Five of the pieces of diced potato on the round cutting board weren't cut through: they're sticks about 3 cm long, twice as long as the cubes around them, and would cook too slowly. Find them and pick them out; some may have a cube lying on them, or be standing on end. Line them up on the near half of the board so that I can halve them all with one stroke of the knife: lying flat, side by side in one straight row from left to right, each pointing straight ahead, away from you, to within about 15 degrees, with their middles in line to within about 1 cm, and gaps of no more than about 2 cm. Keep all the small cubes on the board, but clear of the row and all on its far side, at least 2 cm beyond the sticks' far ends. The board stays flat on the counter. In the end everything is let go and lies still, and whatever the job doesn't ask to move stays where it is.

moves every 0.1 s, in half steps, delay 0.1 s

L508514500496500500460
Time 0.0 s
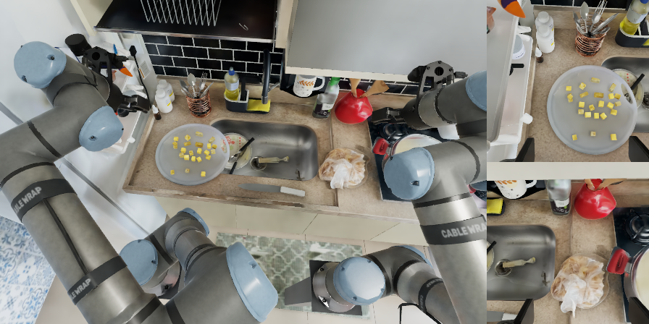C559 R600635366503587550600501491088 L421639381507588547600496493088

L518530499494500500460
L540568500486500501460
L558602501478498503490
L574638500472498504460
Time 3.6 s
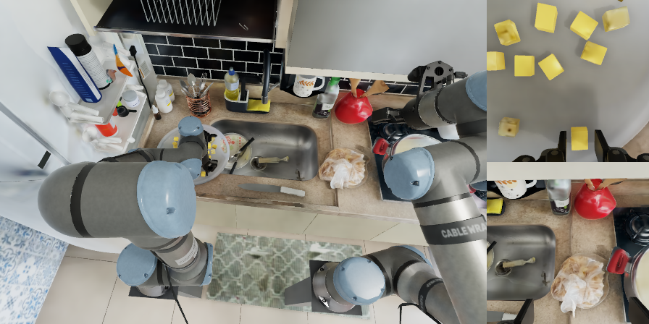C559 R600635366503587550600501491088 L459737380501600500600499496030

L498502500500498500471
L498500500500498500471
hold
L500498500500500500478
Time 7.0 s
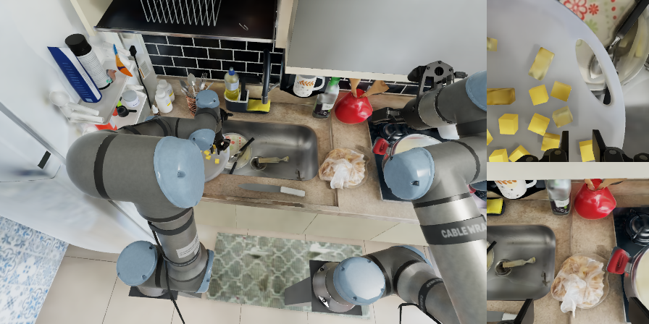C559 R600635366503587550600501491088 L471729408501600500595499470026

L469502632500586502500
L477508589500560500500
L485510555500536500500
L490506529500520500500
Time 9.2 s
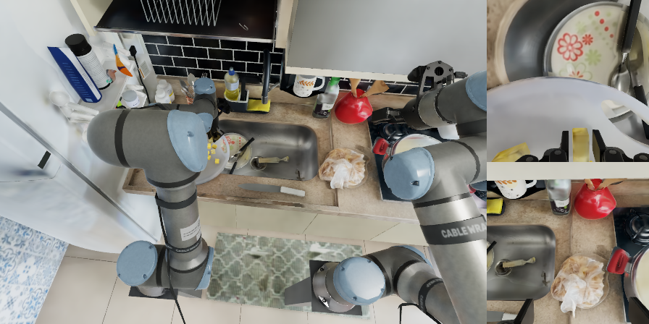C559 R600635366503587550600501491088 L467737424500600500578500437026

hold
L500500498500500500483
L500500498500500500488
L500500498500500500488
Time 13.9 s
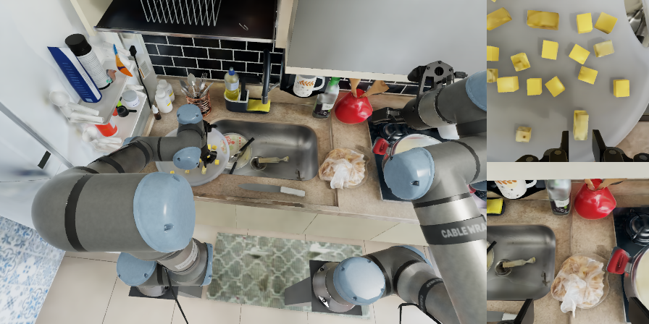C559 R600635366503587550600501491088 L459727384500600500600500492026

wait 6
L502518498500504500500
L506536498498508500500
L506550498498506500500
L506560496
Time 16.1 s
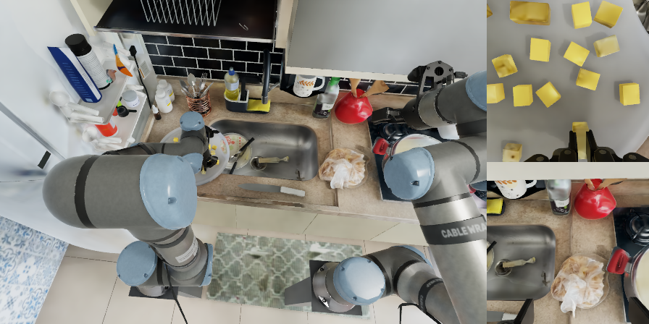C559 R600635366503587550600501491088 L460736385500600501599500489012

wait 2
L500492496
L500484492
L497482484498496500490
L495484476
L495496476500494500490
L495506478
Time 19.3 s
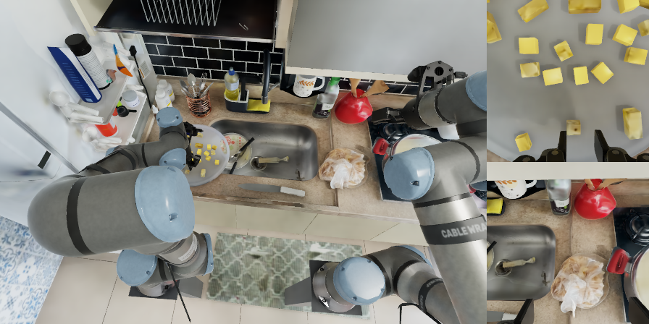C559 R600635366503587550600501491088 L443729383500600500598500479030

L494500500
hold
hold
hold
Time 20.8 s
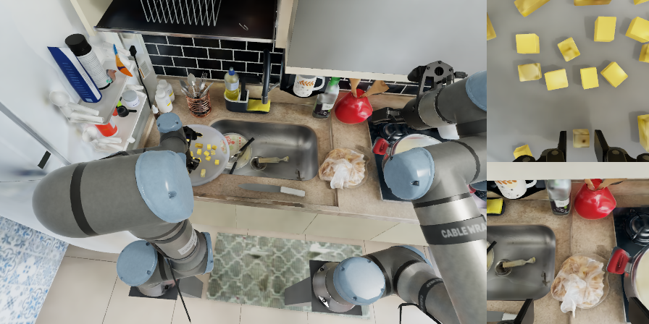C559 R600635366503587550600501491088 L442736383500600500598500479030

L502504498500500500471
L500502500500500500471
hold
L500500500500500500478
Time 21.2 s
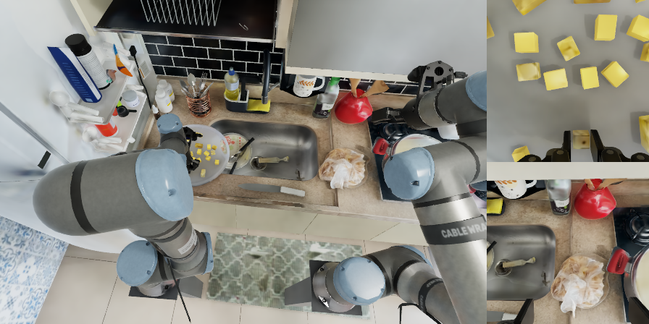C559 R600635366503587550600501491088 L442737383500600500598500479012

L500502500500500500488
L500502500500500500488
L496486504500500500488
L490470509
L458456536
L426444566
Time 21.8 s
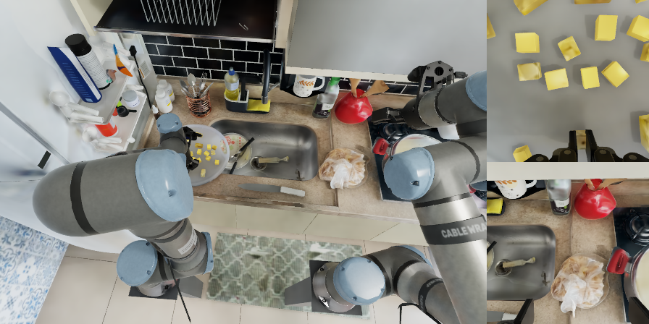C559 R600635366503587550600501491088 L441735383500600500598500479012

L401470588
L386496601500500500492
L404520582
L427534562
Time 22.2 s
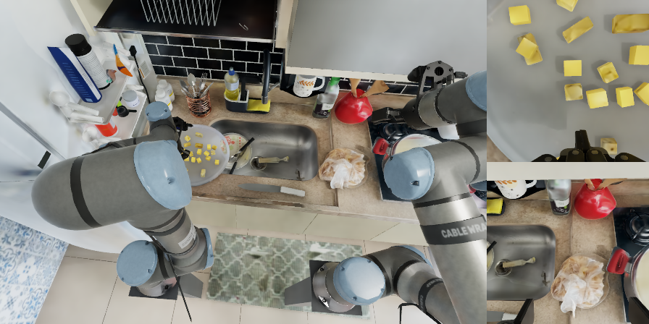C559 R600635366503587550600501491088 L429732394500600500598500479001

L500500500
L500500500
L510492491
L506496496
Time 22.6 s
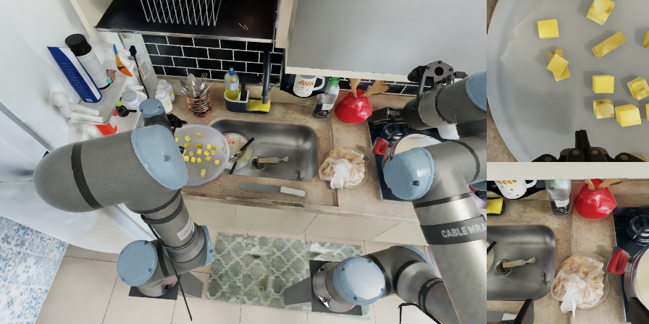C559 R600635366503587550600501491088 L427733396500600500598500479001

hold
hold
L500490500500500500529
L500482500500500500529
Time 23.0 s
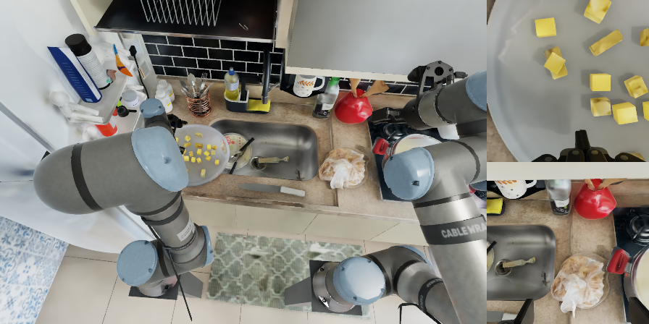C559 R600635366503587550600501491088 L427733396500600500598500479001

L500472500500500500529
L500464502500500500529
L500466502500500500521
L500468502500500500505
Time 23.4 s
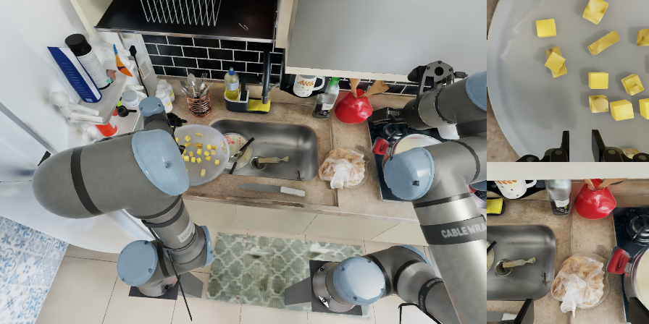C559 R600635366503587550600501491088 L427730396500600500598500479030

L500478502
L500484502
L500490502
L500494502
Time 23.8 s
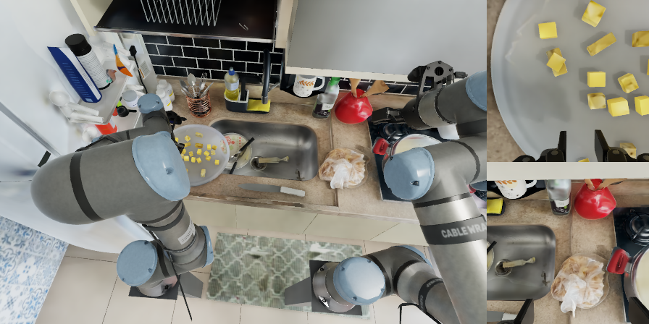C559 R600635366503587550600501491088 L427728396500600500598500479030

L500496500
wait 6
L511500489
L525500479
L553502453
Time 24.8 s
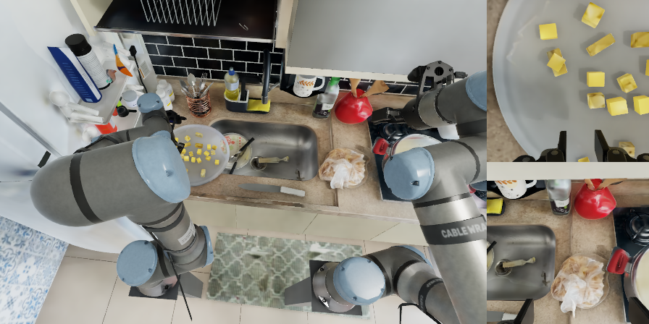C559 R600635366503587550600501491088 L428727395500600500598500479030

L576504430
L580512427500502500500
L574520432
L551518451
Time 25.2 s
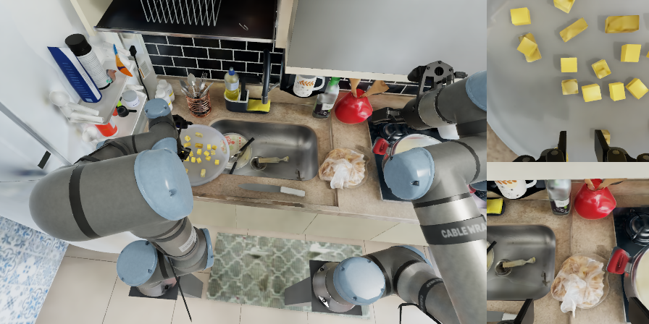C559 R600635366503587550600501491088 L436728388500600500598500478030

L532514468
L517510481
L509506489
L504504496
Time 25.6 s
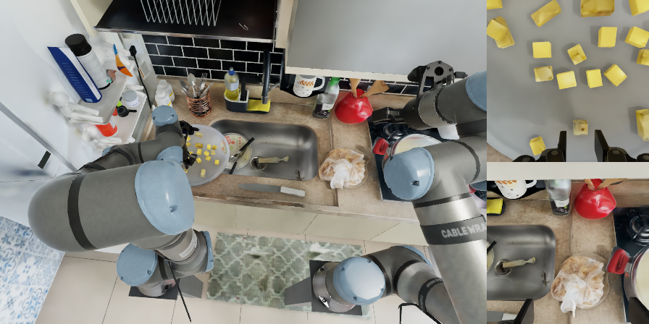C559 R600635366503587550600501491088 L440729384500600500598500478030

hold
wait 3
L498514500
L498528500
L500538500
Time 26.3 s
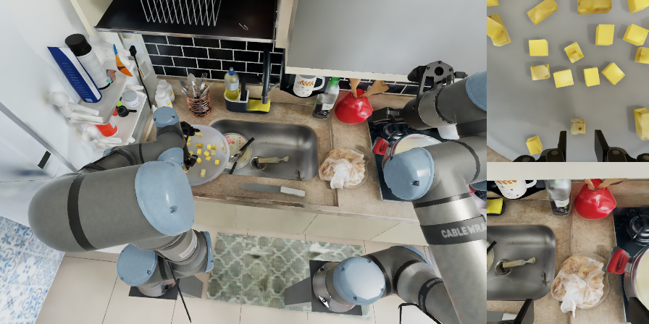C559 R600635366503587550600501491088 L440730384500600500597500478030

L500544500
L500540500
L500534500
L500524500
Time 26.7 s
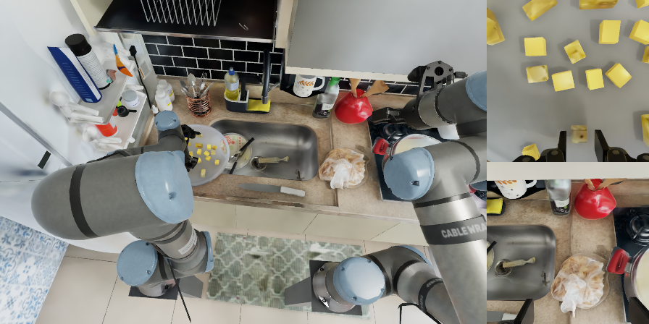C559 R600635366503587550600501491088 L440735384500600500597500478030

L500516500
L500508500500502500471
L500504500500502500471
L500500500500502500471
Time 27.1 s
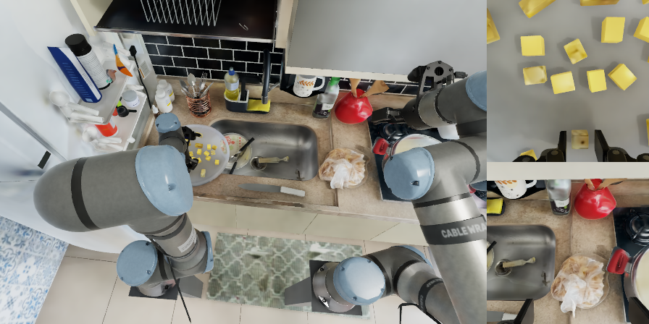C559 R600635366503587550600501491088 L440737384500600500597500478030

hold
L500500500500500500478
L500500500500500500488
L500500500500500500488
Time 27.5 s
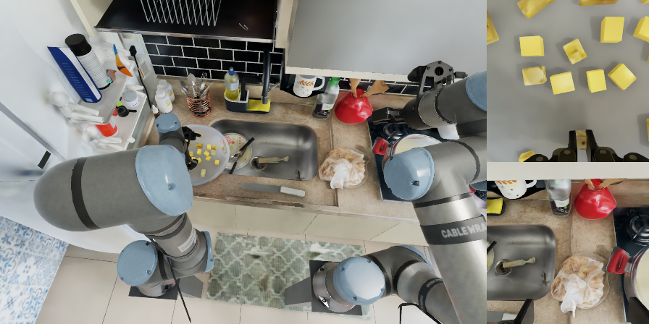C559 R600635366503587550600501491088 L440737384500600500597500477013

L494484504500500500488
L490470509
L460456534
L433444560
L410470579
L397496592
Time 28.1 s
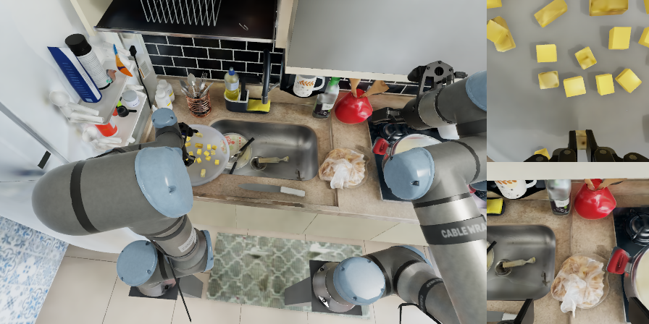C559 R600635366503587550600501491088 L435732388500600500597500477013

L414520575
L433534558
L458534536
L475528521
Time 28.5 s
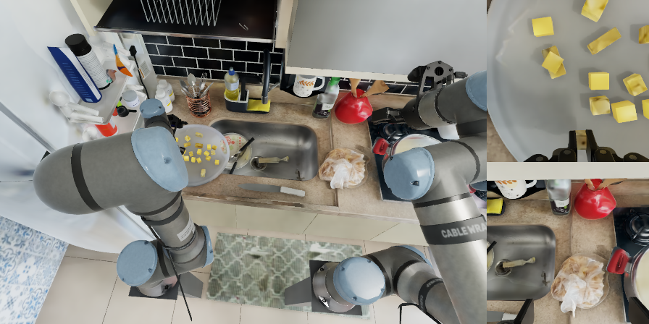C559 R600635366503587550600501491088 L426735397500600500597500477013

L487518511
L494510506
L496506504
L498502502
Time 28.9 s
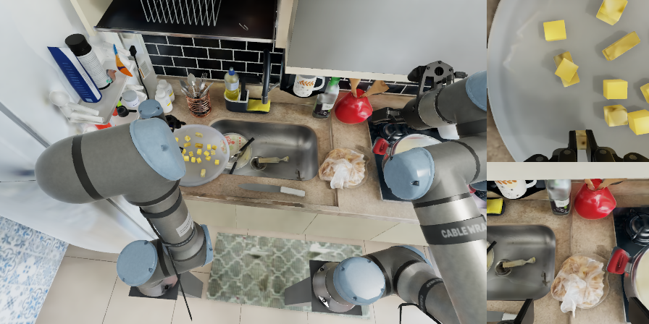C559 R600635366503587550600501491088 L424737398500600500597500477013

hold
hold
hold
L500500500500500500523
L500500500500500500523
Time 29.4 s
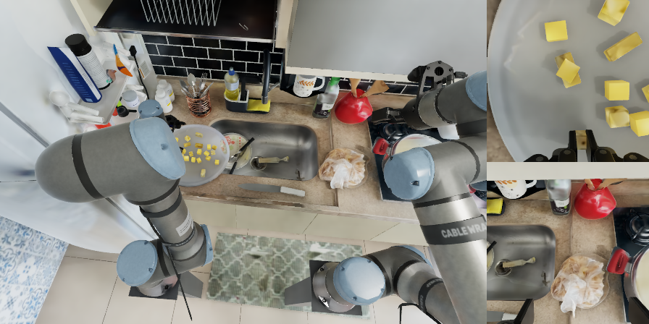C559 R600635366503587550600501491088 L424737398500600500597500477013

L500500500500500500523
L500500500500500500523
L500484500500500500521
L500470500
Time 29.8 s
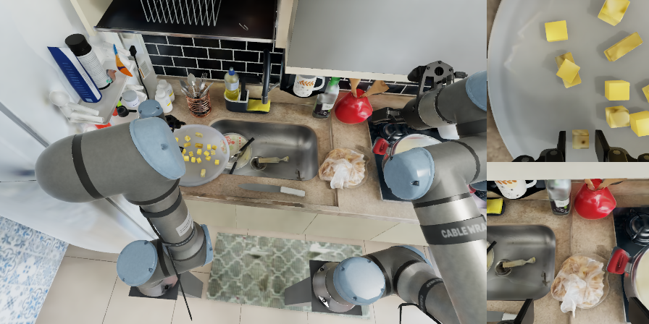C559 R600635366503587550600501491088 L424737398500600500597500477036

L502454502
L502444504500498500500
L520454529510478501506
L537468552518458503506
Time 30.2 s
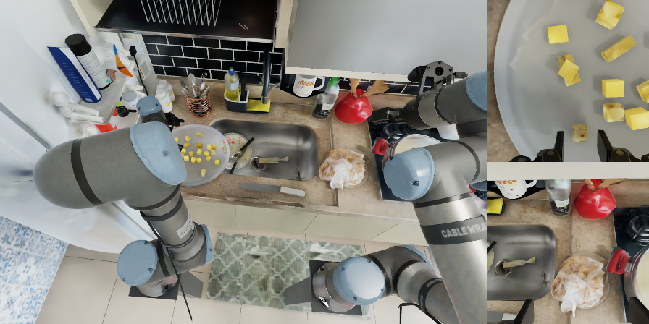C559 R600635366503587550600501491088 L424732398500600500598500478035

L563480591532430504506
L585488619542408504506
L583494618542410502500
L576498604538418498500
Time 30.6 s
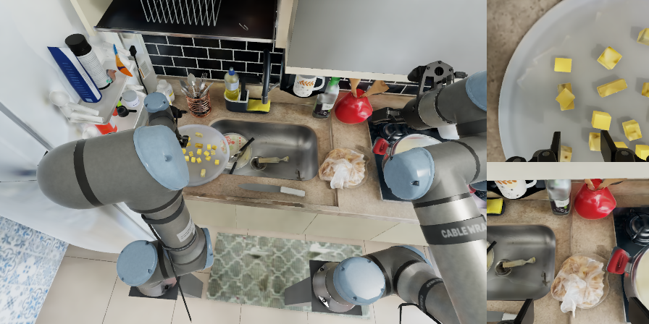C559 R600635366503587550600501491088 L431729410496599513600503508041

L554498573528444498500
L535500544518464497500
L519500525510482497500
L511500511504490500500
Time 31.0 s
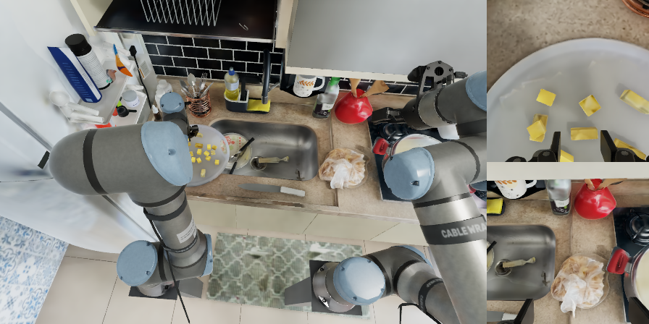C559 R600635366503587550600501491088 L437729418492597523595500531041

L506500506
L504500502
hold
hold
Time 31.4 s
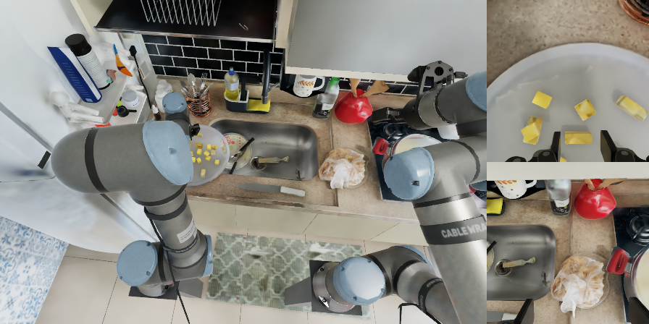C559 R600635366503587550600501491088 L438729419492597523594500533041

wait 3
L498514500
L498528500
L498538500
L498546498
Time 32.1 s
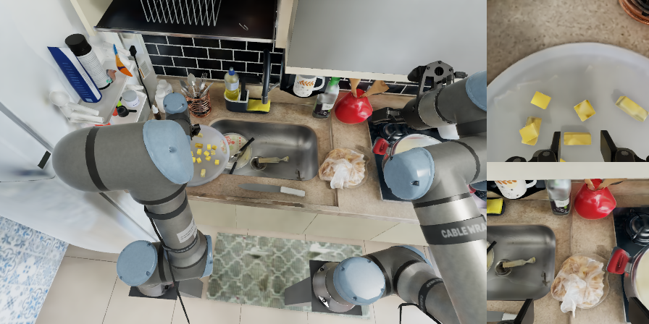C559 R600635366503587550600501491088 L438731419492597523595500532041

L500542498
L500536498
L500526498
L500516498
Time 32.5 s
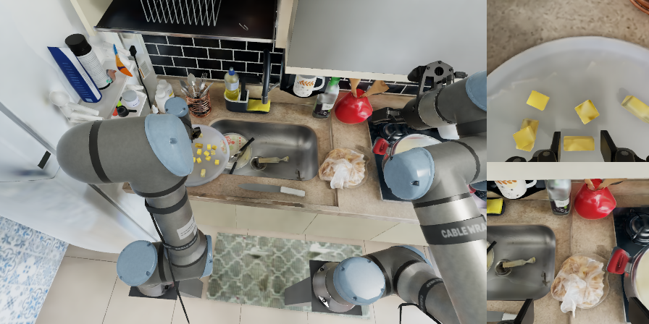C559 R600635366503587550600501491088 L438736419492597523595500532041

L500508498500500498460
L500504498500500498460
L500502500500500500460
hold
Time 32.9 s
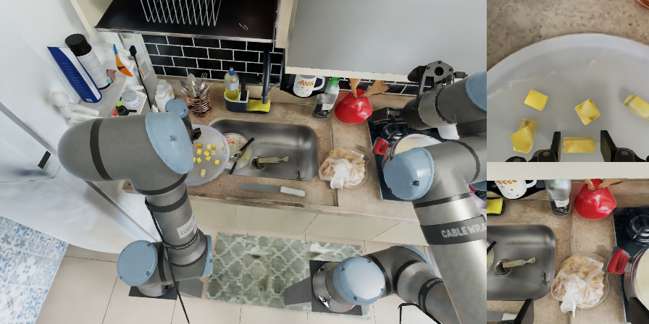C559 R600635366503587550600501491088 L438737419492597523595500532034

L498500500500500500467
L500500500500500500473
L500500500500500500473
L500486498500500500473
L500470498
L507448478498482498490
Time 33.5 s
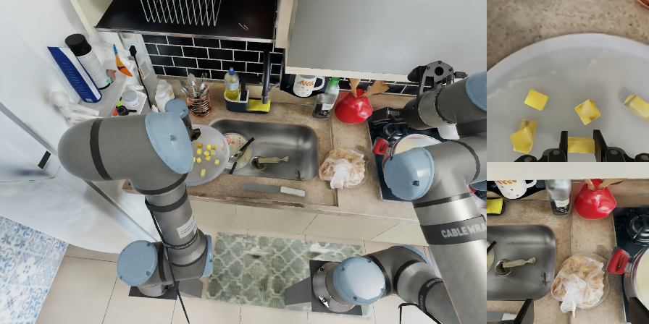C559 R600635366503587550600501491088 L438736418492597523595500532028

L514428459498462496490
L526438422496430496490
L536452392494402496490
L543476367496382498490
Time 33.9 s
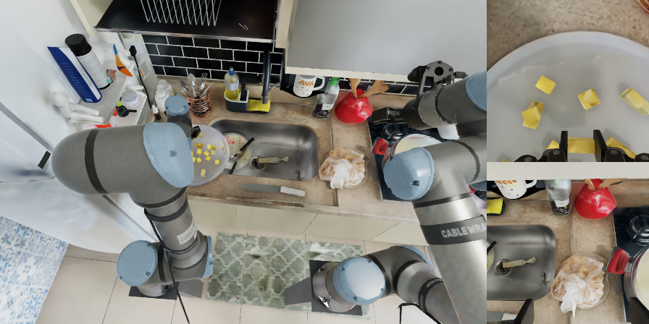C559 R600635366503587550600501491088 L440729413489598520587499550028

L548492353496370500490
L549518347500364502490
L549540345502364506490
L543548367502382508490
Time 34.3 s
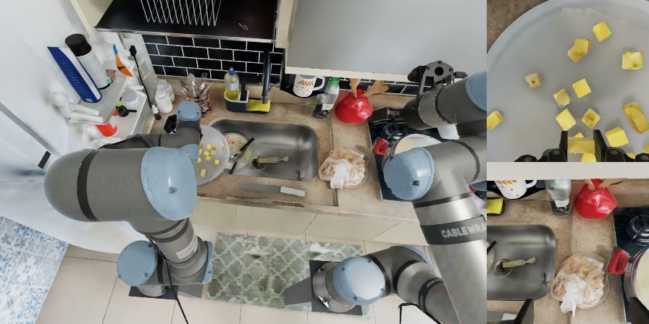C559 R600635366503587550600501491088 L446729395482598510548501588028

L534550390504402508490
L524540425502434506490
L513530453502460504490
L509520473500480502490
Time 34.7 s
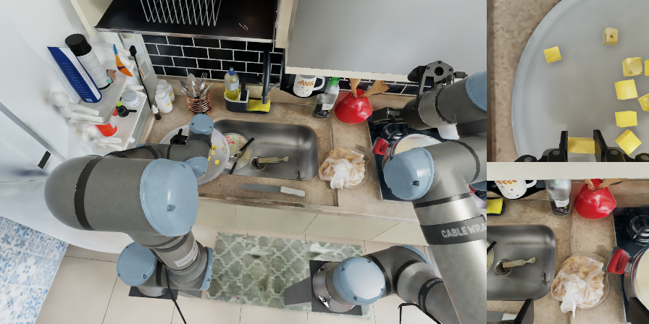C559 R600635366503587550600501491088 L450735383476597503512500599028

L503512488500490502490
L502506494
L502502498
hold
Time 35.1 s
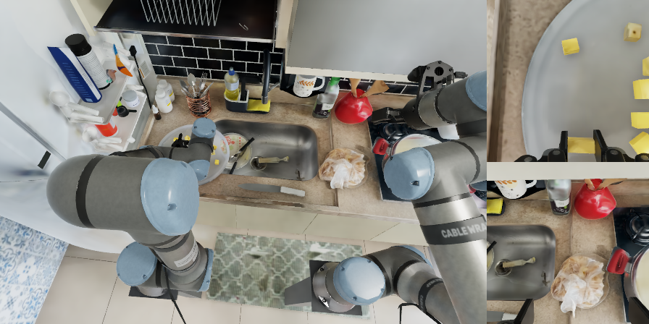C559 R600635366503587550600501491088 L450736381476597502508500600028

hold
hold
hold
hold
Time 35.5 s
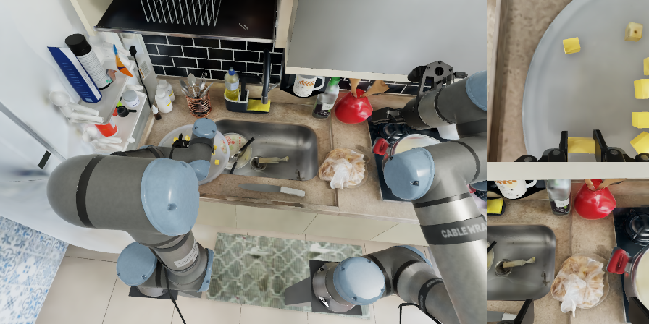C559 R600635366503587550600501491088 L450737381475597502508500600028

hold
L500500500500500500514
L500500502500500500506
L500500502500500500506
L500498500500500500506
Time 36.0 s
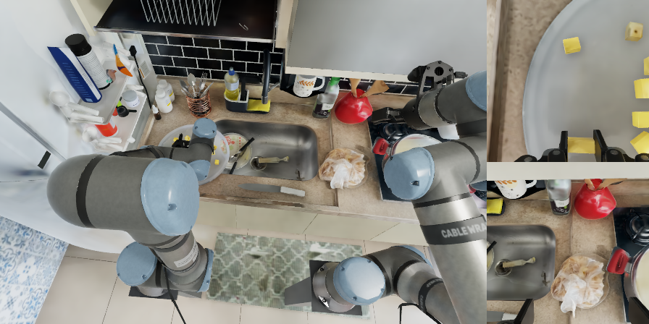C559 R600635366503587550600501491088 L450736381475597502508500600028

L500484500500500500506
L500470500
L500456502
L500446504
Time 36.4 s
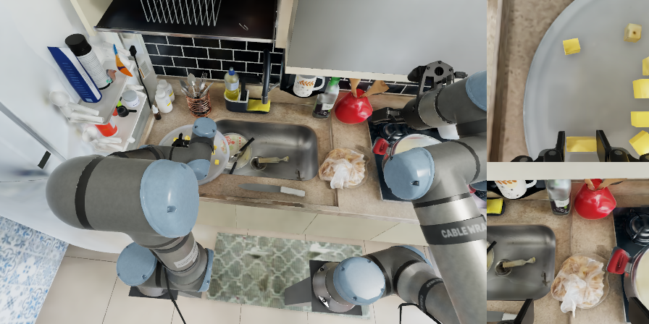C559 R600635366503587550600501491088 L450734381475597501508500600033

L498456532500504494493
L497470560499506488493
L494482605497510478493
L494492639496512470490
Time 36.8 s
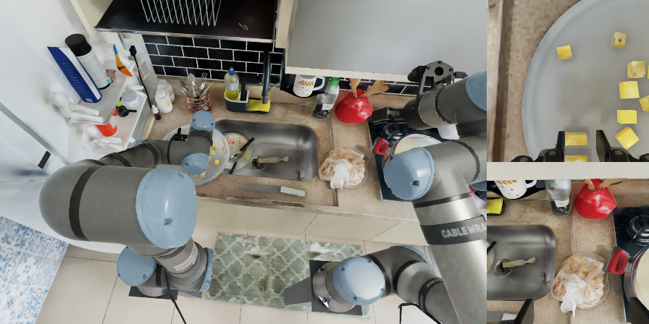C559 R600635366503587550600501491088 L450729386478598502509500600031

L491496663496516466500
L492498677496516464500
L491500657496514468500
L491502631496512472500
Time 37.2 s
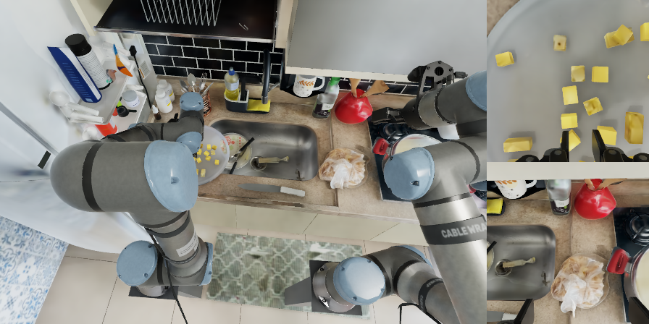C559 R600635366503587550600501491088 L450729405492600501516501599023

L493504589499508482500
L495504554499506488500
L498502530500502494500
L499502514
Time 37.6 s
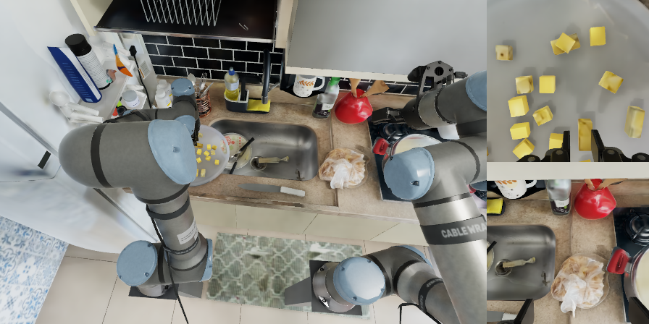C559 R600635366503587550600501491088 L449729415499600500519500598023

L500500506
hold
hold
hold
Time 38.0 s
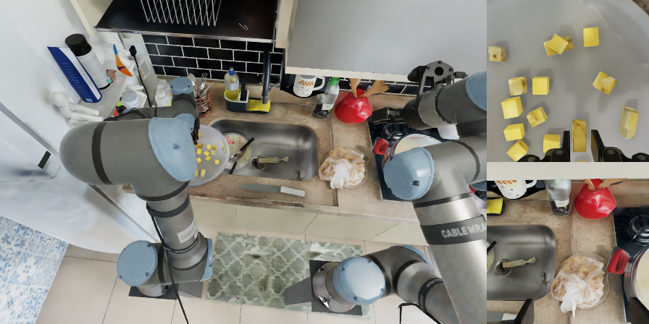C559 R600635366503587550600501491088 L449729416500600500519500598023

hold
L498514500
L498528500
L500540500
L500546498
L500542498
L500536498
